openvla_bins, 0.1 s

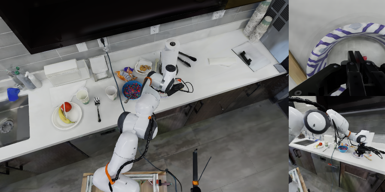R 175 -35 1528, 2 43 90, -84 49 -22, 6. Camera 1360, 0 -47 -88

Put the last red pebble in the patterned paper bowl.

128 128 128 128 128 128 0
